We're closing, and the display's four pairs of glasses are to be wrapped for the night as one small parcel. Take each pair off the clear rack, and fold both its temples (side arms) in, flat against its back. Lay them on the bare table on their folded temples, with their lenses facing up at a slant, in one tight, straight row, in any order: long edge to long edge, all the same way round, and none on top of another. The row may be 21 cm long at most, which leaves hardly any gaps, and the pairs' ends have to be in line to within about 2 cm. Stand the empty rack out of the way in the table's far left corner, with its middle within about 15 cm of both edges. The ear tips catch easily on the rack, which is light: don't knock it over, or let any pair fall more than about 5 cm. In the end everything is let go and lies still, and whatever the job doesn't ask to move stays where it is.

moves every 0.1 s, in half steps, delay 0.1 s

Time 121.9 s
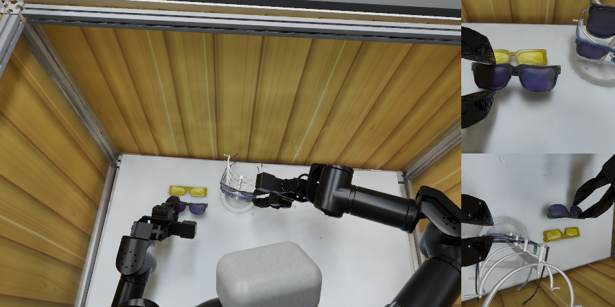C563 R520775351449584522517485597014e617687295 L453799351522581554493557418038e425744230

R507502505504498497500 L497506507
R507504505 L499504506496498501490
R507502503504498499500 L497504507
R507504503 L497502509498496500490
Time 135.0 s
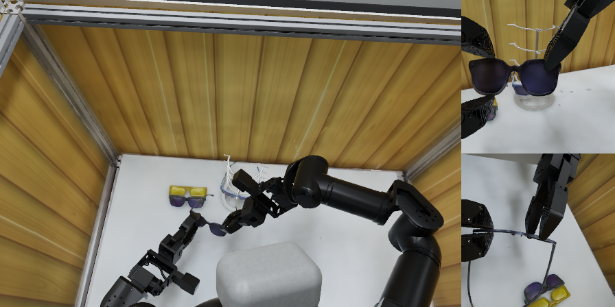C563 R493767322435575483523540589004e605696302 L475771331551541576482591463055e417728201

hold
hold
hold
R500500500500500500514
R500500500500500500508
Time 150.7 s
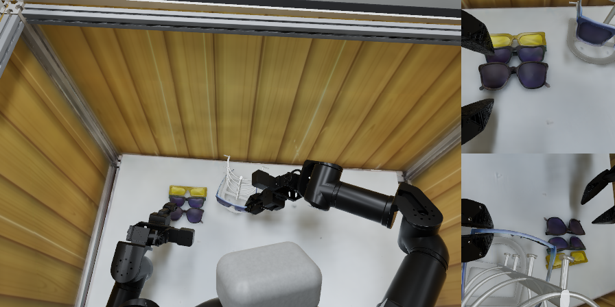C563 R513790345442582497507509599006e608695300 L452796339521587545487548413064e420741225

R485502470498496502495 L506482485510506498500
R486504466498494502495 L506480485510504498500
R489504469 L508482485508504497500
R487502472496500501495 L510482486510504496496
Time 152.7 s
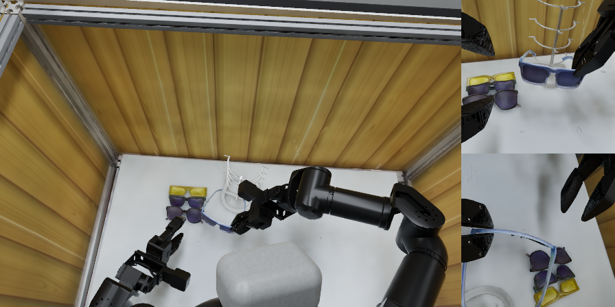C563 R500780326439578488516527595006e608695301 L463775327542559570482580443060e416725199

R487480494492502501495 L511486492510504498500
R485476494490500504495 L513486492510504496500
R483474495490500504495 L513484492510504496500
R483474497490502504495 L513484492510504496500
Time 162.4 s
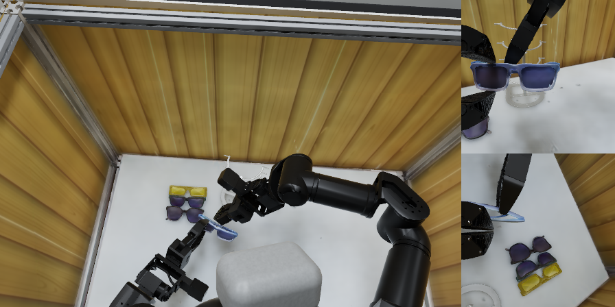C563 R488769331442582499535525590000e598693307 L481769326551546573477589460040e419726198

R517494507502500500523 L487516496496498501490
R513494506504498499523 L483520495492496501490
R512496502506496499520 L479524493490496502490
R512496502506494499508 L477524494490496502490
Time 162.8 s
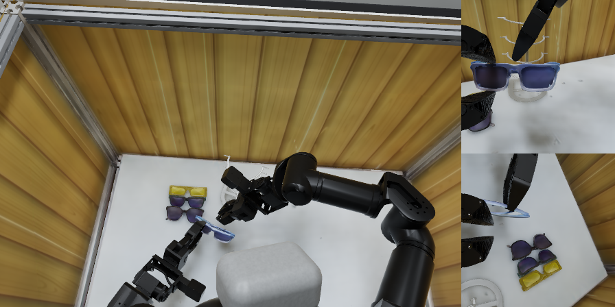C563 R490768332442582500534524591017e600692306 L478772325550548572477588457040e418725198

R514496500504496497500 L477524494490494504490
R514498500504496497500 L477524494490494504490
R514498500504496497500 L479522493492494501490
R516500501504496497500 L477522494492494501490
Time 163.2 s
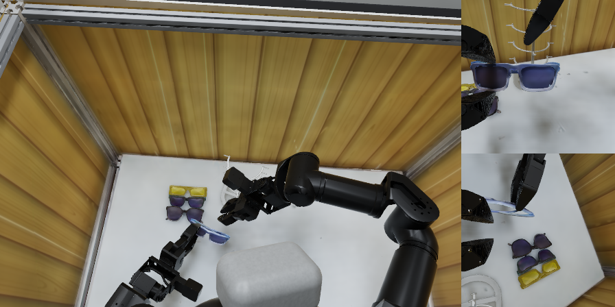C563 R492766332443582501531520593022e601690306 L474776324546553571477584451040e418725197

R512500500 L485516494494496501490
R514500498504496497500 L485516496492496501490
R514500498506494497500 L481520497490494502490
R516500497506494497500 L478522500490494504490
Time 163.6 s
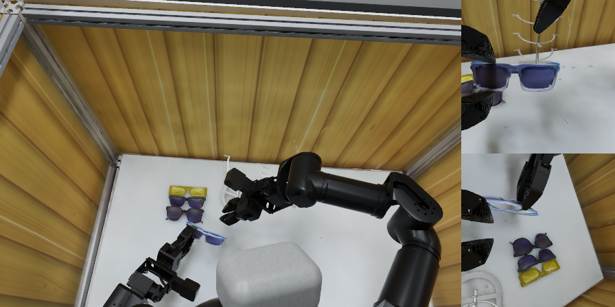C563 R493766332443582502528518594022e603689305 L470780322544558569478581446040e418724197

R518500497506496499500 L478522501490494504490
R518500497506496497500 L478520501490494502490
R515498496504494497500 L478520501490494502490
R512498496 L484514503492496503490
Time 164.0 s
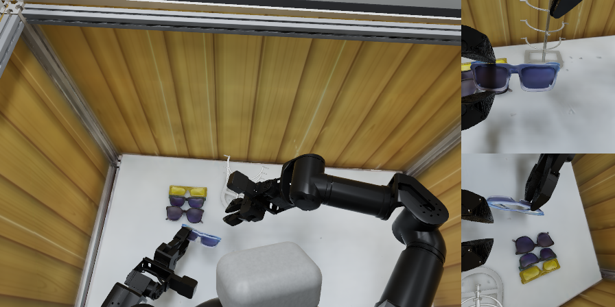C563 R496765332444583503525514596022e605688304 L466784322540563566479577439040e418725197

R516500497504496497500 L485514504492494503490
R517498495506494497500 L483518505490492502490
R519498495506494497500 L483520505488492502490
R521498495506494497500 L481520505488494502490
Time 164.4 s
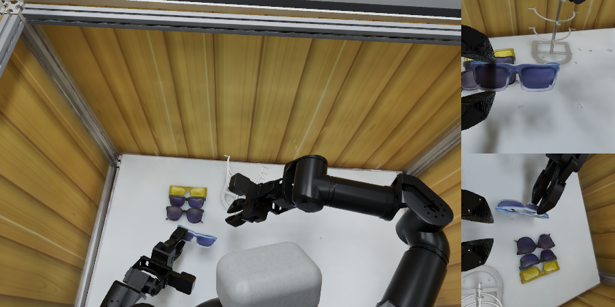C563 R498764331444583503521511597022e607687303 L462788322536569563480572433040e419726199

R521498495508494497500 L483520505488494502490
R515498496506496499500 L486514504492494503490
R515498496504496499500 L489512508492494501490
R519498493506494497500 L487516508488494502490
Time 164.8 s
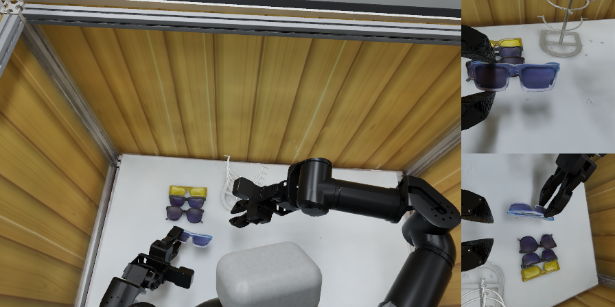C563 R501763330445583505518506598022e609686302 L458792322532574559482566427040e419729201

R521498493508492497500 L482518511486492502490
R519498493506492497500 L485516510486492502490
R517498495504494497500 L487516510488492502490
R512498498 L495508509496496501490
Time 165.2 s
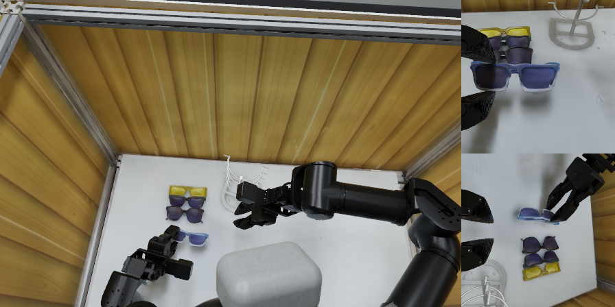C563 R504762329446584505513502599022e612684300 L455796324527580553484558420040e420732205

R512498496504498499500 L495508507494496501490
R514498496506496499500 L493510507492496501490
R515498496506496497500 L492508511492496501490
R514498496504496497500 L493510509492496501490
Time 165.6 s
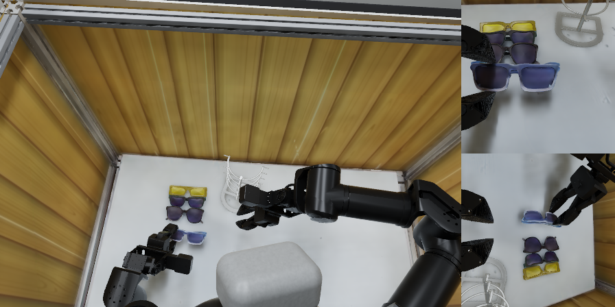C563 R505762328446584507510499599022e614683299 L453798325524583550486554417040e420734208

R514500496504496497500 L493508509492496501490
R514500496 L495508509494496503490
R512500496502496500500 L495506509494496503490
R510500498 L499506506494496501490
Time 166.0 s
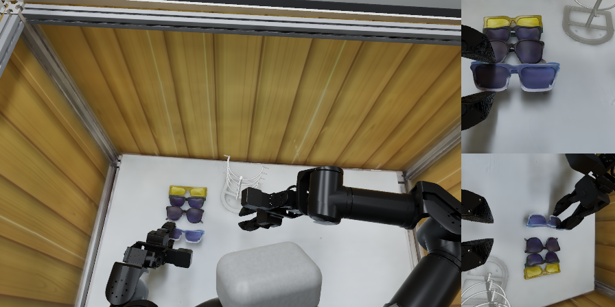C563 R507761327447584507507496600022e615682298 L451799326521586546488549414040e421736211

R510500496504498499500 L497504509
R510500496 L499504506496498499490
R510500496502498498500 L497506505494496501490
R510500498502498498500 L497504509494496501490
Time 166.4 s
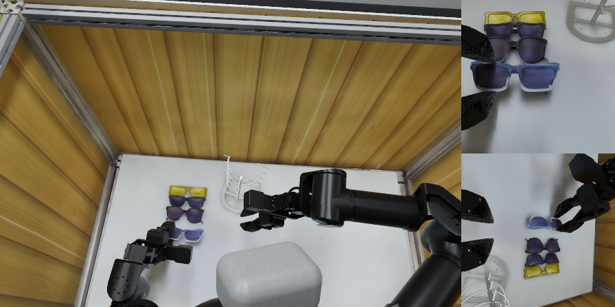C563 R508761327446584508506495600022e617682297 L450801327520588543489546412040e421737213

R510500498504498497500 L501504506
R512502498502498498500 L499504506496498501490
R510500498502498500500 L497506505494498501490
R510500498504498499500 L497504509496496501490
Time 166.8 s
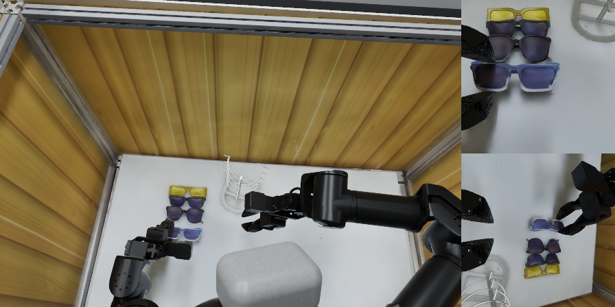C563 R510760327447584508504493600022e618681296 L449802327518590540490543410040e422739216

R510500496 L497504509496496501490
R510500496502498498500 L499506506494498501490
R508502499 L501502506
R506502499 L503500504
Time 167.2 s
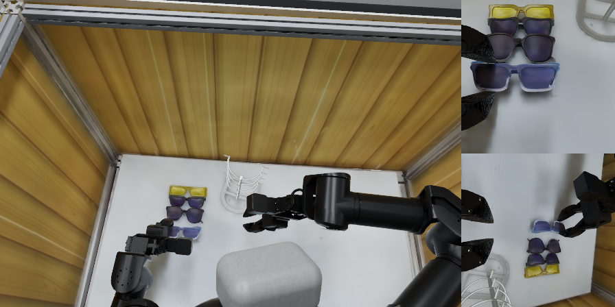C563 R510760326447584509502491600022e619681295 L448803329517591538492539408040e423740218

R506504499
R504502499
R504502499
hold
hold
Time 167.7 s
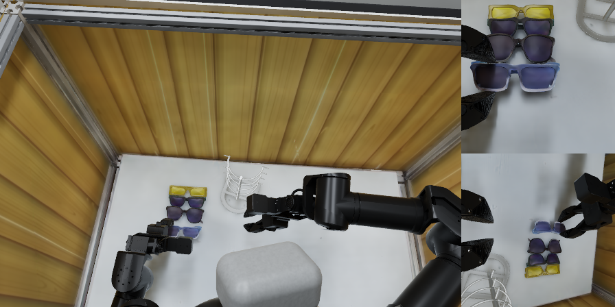C563 R511760326447585509502491600022e619681295 L448803329517591538492539408040e423740219

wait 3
L501512504
L499524508500500498490
L501528508
L501528508500500498490
L504518512
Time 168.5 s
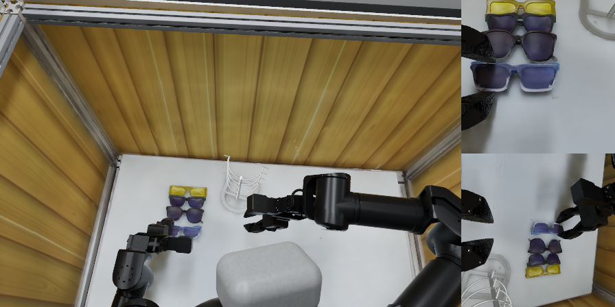C563 R511760326447585509502491600022e619681295 L448807330517591537493539408040e423741221

L502508514
L502500510502500498514
L502500502500500498510
L500500500500500500507
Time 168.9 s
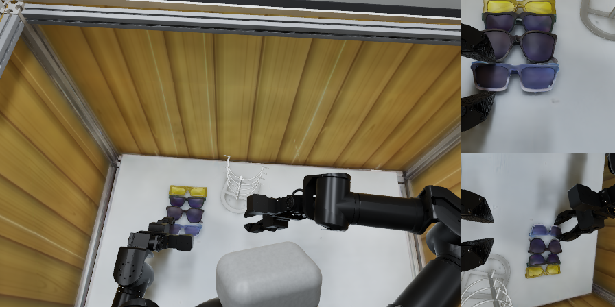C563 R511760326447585509502491600022e619681295 L449809332518591537493539408045e423742222

hold
hold
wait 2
L497468494
L494438489
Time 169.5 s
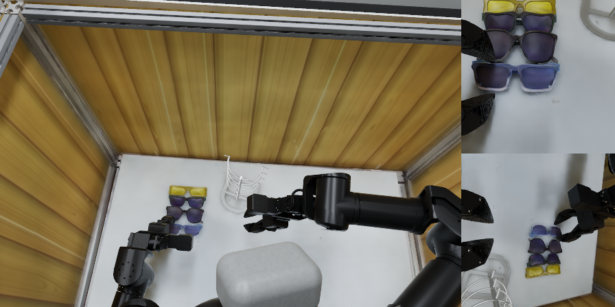C563 R511760326447585509502491600022e619681295 L449808332518591537493539408049e423742222

L492420487
L490420485
L493452491
L494484499
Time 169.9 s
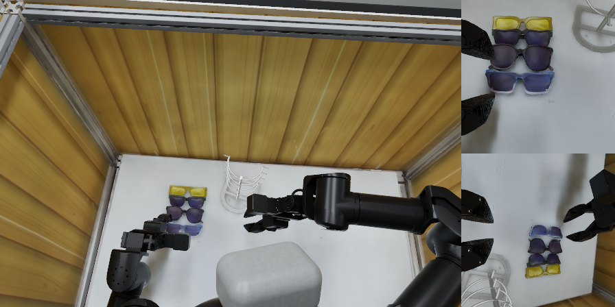C563 R511760326447585509502491600022e619681295 L448794329518591537493539408049e422740220

L497502496
hold
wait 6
L504500501499500496500e501502504
L513504508496498488500e506508515
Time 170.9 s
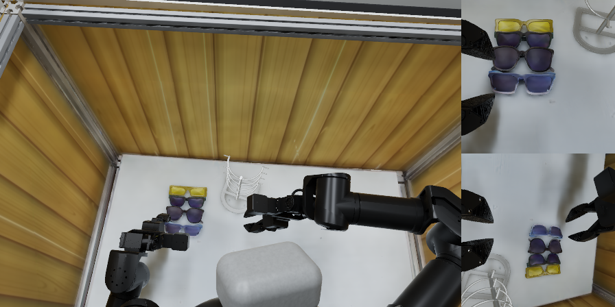C563 R511760326447585509502491600022e619681295 L447793329519591537493539408049e422740220

L525508520491494479500e513516530
L540506532489494467500e520522547
L556496544487494457500e524524559
L565484552486494452500e527524569
